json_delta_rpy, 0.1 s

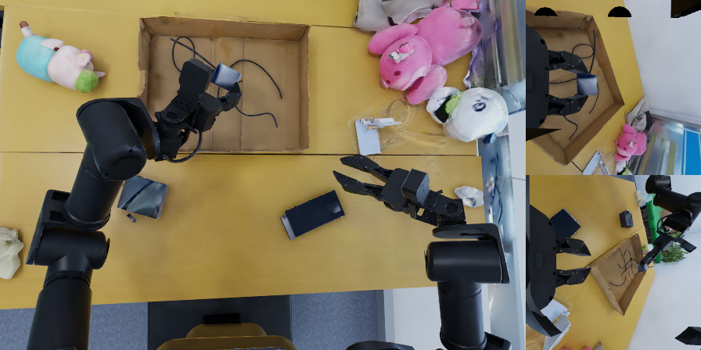R 375 -291 156, 40 64 -66, 84 -54 0, 32. L 580 -1 167, 65 -36 -67, -48 -87 0, 54. Camera 295 8 912, 8 -13 -99, -1 -99 13

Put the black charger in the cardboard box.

{"left": {"position": {"x": 0.9, "y": -5.4, "z": -10.4}, "rotation": {"roll": 0.8, "pitch": 0.9, "yaw": 0.6}, "grip": 0.12}}
